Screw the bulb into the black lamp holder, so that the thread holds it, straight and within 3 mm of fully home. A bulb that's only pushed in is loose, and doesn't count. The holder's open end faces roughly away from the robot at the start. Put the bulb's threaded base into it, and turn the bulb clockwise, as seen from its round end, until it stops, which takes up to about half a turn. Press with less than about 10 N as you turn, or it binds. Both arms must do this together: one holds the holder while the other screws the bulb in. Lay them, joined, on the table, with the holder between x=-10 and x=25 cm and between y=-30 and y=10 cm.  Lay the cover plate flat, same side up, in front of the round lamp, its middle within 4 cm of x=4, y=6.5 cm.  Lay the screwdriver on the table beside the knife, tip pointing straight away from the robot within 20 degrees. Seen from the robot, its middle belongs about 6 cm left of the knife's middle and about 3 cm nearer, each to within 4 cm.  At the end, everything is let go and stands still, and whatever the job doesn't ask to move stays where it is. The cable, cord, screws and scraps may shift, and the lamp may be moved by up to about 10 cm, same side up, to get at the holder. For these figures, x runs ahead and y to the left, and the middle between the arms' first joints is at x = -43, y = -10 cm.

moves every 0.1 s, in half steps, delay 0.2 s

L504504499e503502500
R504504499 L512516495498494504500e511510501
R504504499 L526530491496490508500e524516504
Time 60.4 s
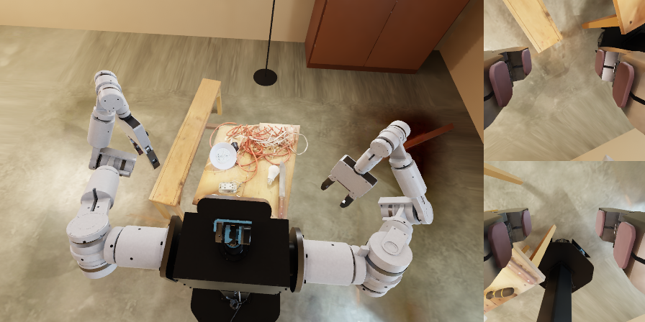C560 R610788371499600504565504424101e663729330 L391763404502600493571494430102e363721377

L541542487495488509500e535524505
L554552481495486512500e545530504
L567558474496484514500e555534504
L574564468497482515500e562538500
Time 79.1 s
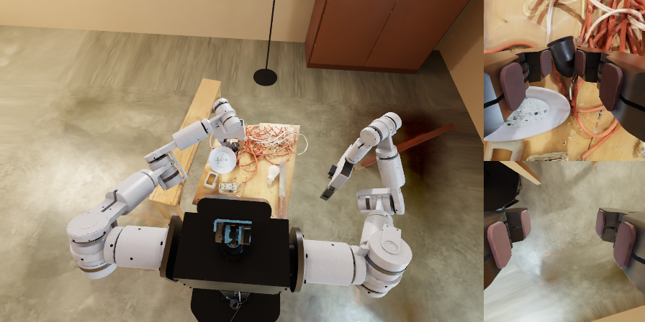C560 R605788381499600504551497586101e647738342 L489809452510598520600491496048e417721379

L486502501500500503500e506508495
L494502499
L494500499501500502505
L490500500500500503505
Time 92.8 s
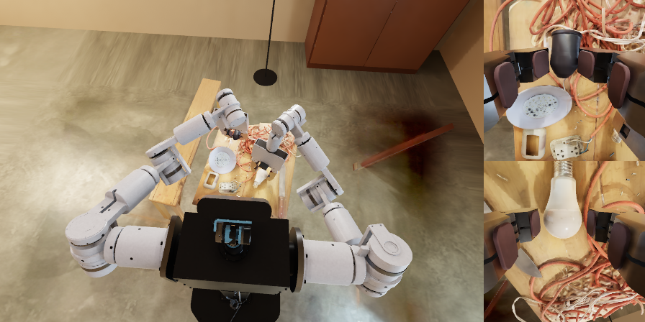C560 R528808409494599509415490552076e589739358 L492786454508596528597499476035e421712380

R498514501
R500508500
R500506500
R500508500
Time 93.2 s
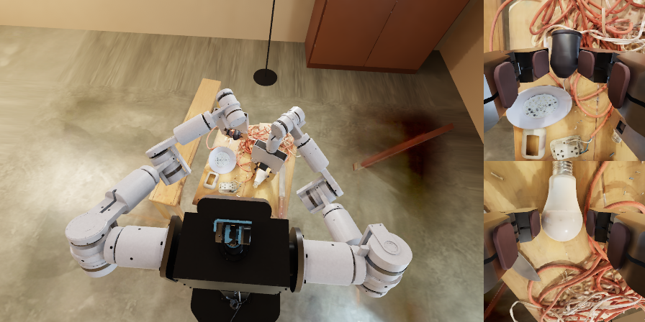C560 R527810410493599509415490552075e589740357 L492786454508596528597499476035e421712380

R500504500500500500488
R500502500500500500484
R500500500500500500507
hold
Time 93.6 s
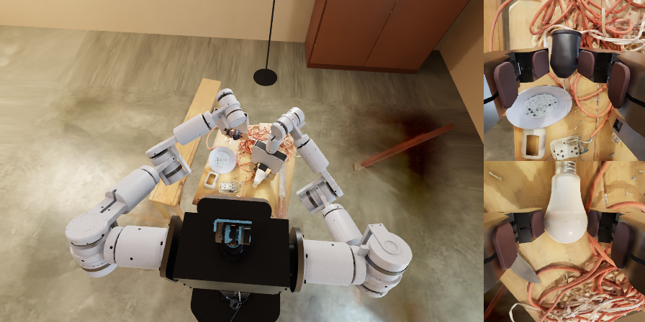C560 R527811410493599509415490552061e589741357 L492786454508596528597499476035e421712380

R500492500500500500505
R500484500
R500478500500500500506
R500474500
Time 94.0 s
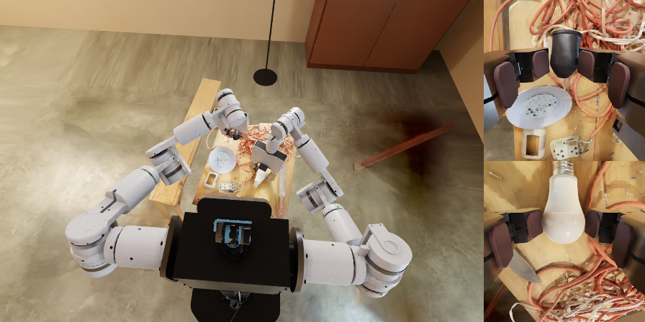C560 R528811410494599509415490552059e589740357 L492786454508596528597499476035e421712380

R501484502
R500496503
hold
hold
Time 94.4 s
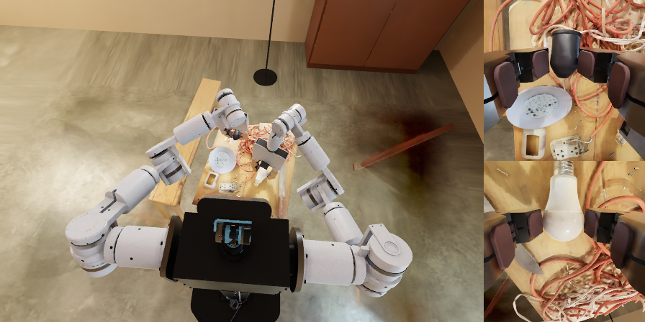C560 R529807411495599509415490552059e590738359 L492786454508596528597499476035e421712380

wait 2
R500500497500506500500
R502500496500510500500
R505500493500520500500
R508500491500530500500
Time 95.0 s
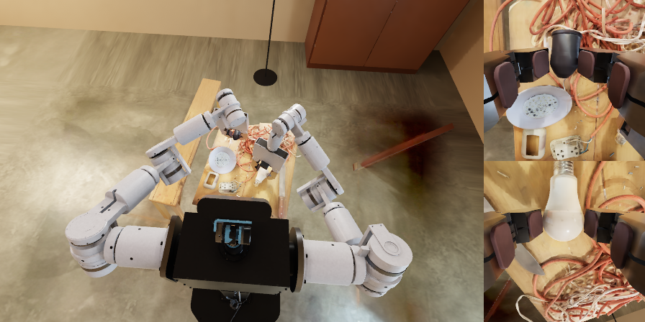C560 R529807410495599509417490555059e589738358 L492786454508596528597499476035e421712380

R507500489500532500500
R507500489500534500500
R505498491500536500500e504498502
R507500489500536500500e507496502
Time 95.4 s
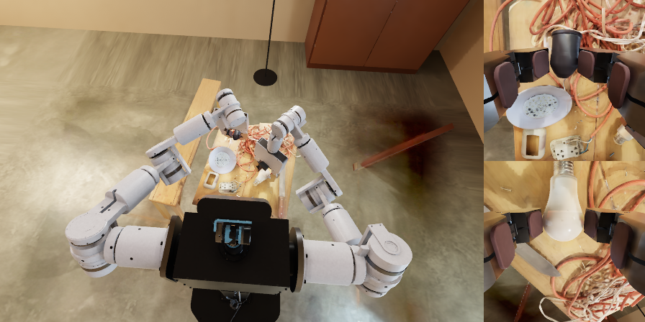C560 R531807408497599510432491572059e589740357 L492786454508596528597499476035e421712380

R514500491500534500500
R508500491500534500500
R507502489500534500500
R505500488500534500500
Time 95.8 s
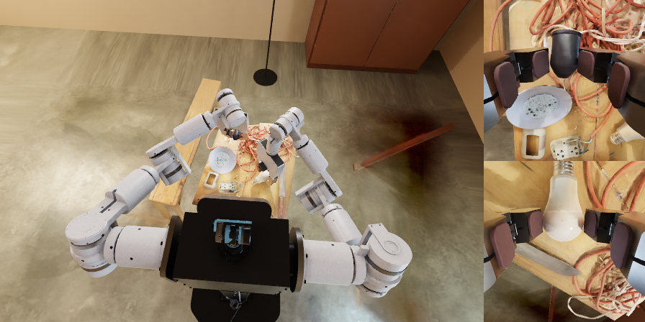C560 R532807406500599511454490588059e588740357 L492786454508596528597499476035e421712380

R507500489500536500500e505492503
R507500489500534500500e511490507
R511500491502534499500
R511500491500536500500
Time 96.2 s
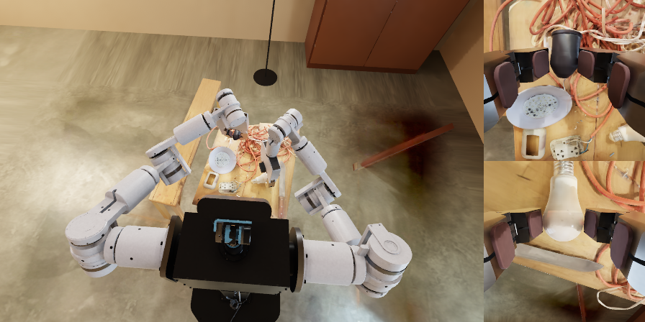C560 R533807403502600510480491598059e587741357 L492786454508596528597499476035e421712380

R505500491500534500500
R505500491500532500500e504492505
R502500493500518500500e511488507
R505500496500512500500
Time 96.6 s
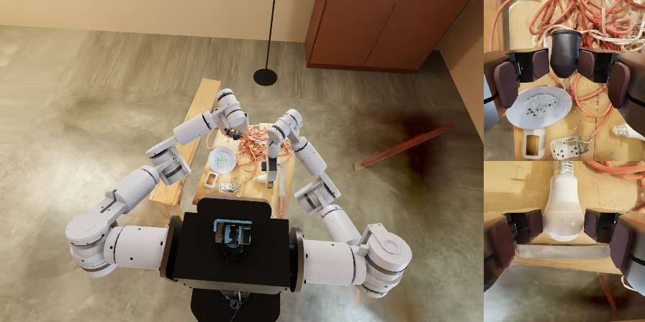C560 R535807401505599509508490599059e587741356 L492786454508596528597499476035e421712380

R506504495500516500500
R503504497500510500500
R500504497
R503506497
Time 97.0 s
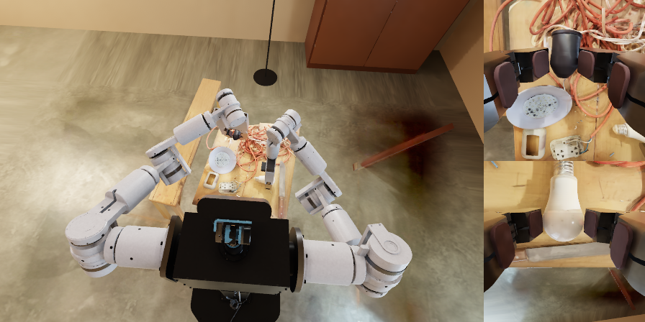C560 R536807400506599509519490598059e588741357 L492786454508596528597499476035e421712380

R502506499e511494504
R502506499e511494504
R504506499
R502506499
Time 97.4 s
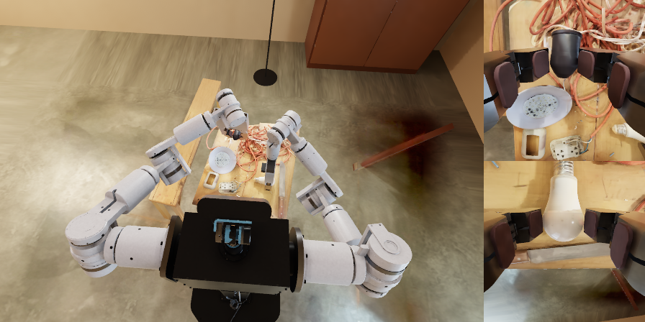C560 R536809399506600508519491598059e589741357 L492786454508596528597499476035e421712380

R502504499
hold
R502502499
R500502500500502500510
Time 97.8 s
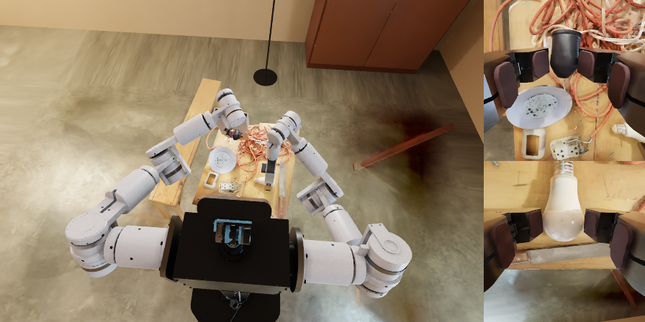C560 R536809399506599508519491598059e590741357 L492786454508596528597499476035e421712380

R500502500500502500510
R500500500500500500509
R500500500500500500511
R500500500501500504510
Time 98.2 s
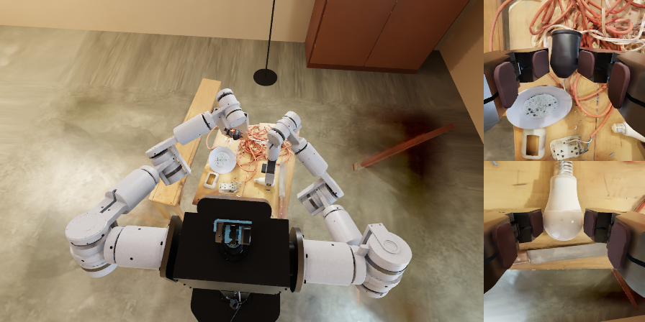C560 R537810399506599508520491598068e590742356 L492786454508596528597499476035e421712380

R500500500502500509512
R502500499502498519509
R503500500504498530511
R506502501505500535500
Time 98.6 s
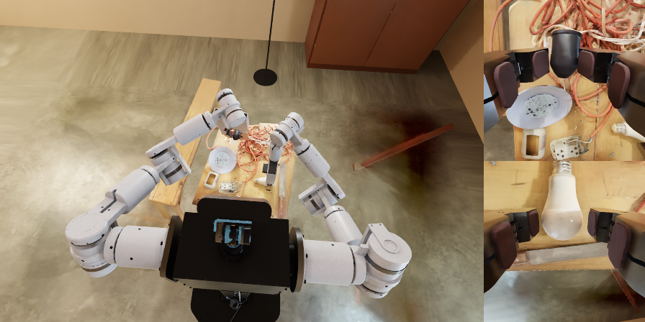C560 R537810399502600509520490597083e594744355 L492786454508596528597499476035e421712380

R507504499505500535500
R510504500505500535500
R509502498505498535500
R509504498504500536500
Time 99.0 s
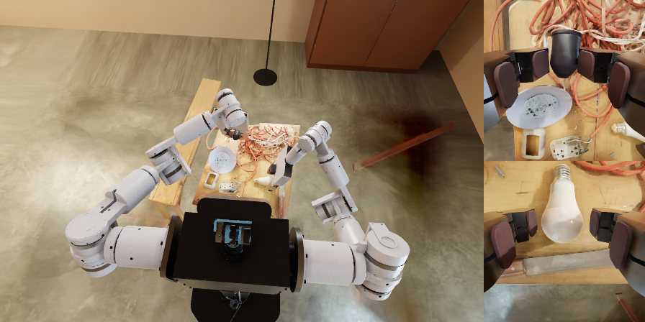C560 R536810399476596513521492597087e609756345 L492786454508596528597499476035e421712380

R509506498502500534500
R510506497504500533509
R509504498504500536511
R509504498504500536500
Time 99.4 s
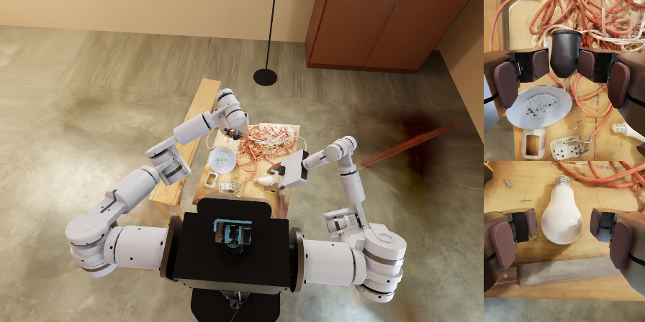C560 R536810399451586515520494598090e621767330 L492786454508596528597499476035e421712380

R507504496504500536500
R509504498505500535500
R509504498504500533500
R507502499504500536508
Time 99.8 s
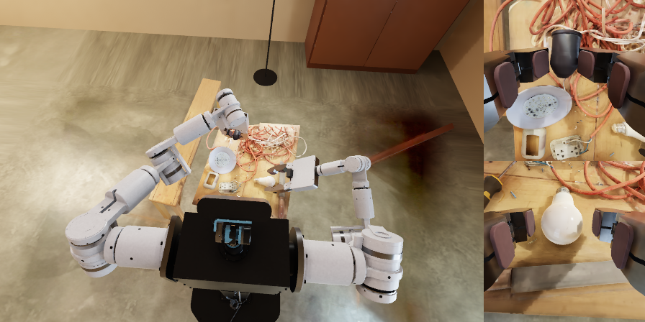C560 R537810399429569517520496598095e626775313 L492786454508596528597499476035e421712380

R507504499504500536507
R504502499504500536500
R506502501505500535500
R506504501503500532500
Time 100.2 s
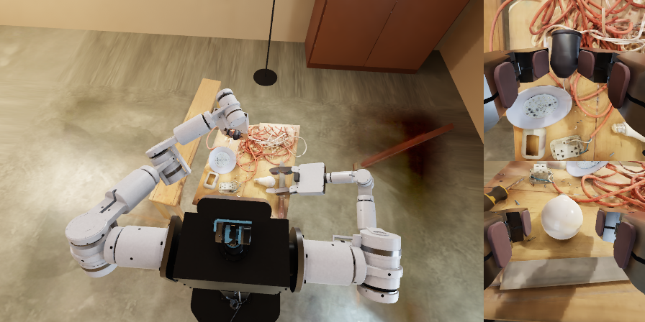C560 R538811399414547518519498598101e626780302 L492786454508596528597499476035e421712380

R505502503501500530500
R505502503502500522500
R505500503501502514500
R504498502502502506500
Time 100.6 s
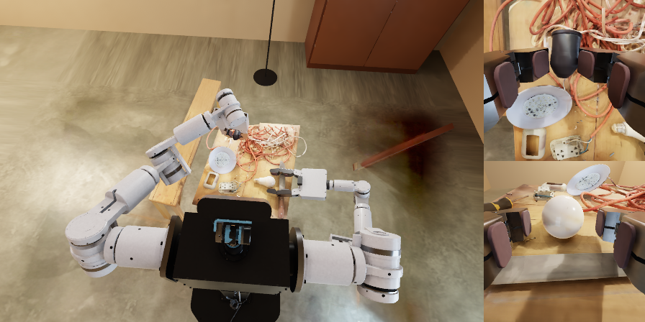C560 R539812399405525518519500598101e622781301 L492786454508596528597499476035e421712380

R504498502
R504498502
R504498502
R504498502
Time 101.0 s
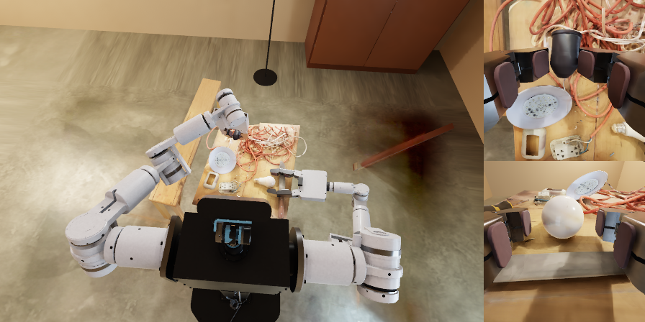C560 R539812399404521519519500598101e622782301 L492786454508596528597499476035e421712380

hold
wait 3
L502502499500504500500e502500499
L505508491498510501500e497504500
L509514482497516500500e494510499
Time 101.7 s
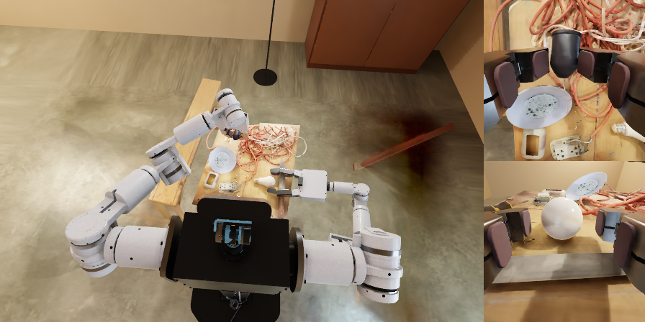C560 R539811399404521519519500598101e622782301 L492786454508596528597499475035e421712380

L514520473496526498500e487522500
L515526465494534499500e483528498
L517526458493538498500e480530498
L519528451495542497500e475538497
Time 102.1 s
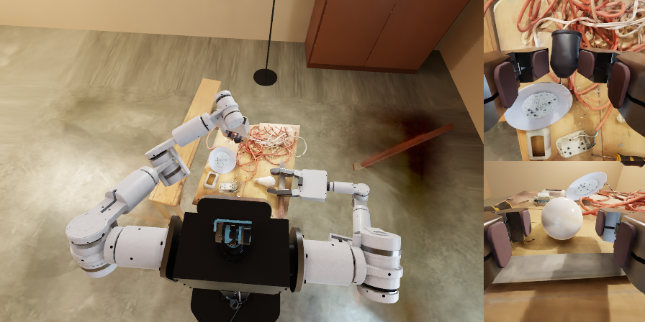C560 R539811399404521519519500598101e622782301 L495789450512596524592499460035e419716380

L520528445498546494500e471544496
L519528441496550493500e467546494
L517526439498552491500e470544491
L515522439500552490500e468546490
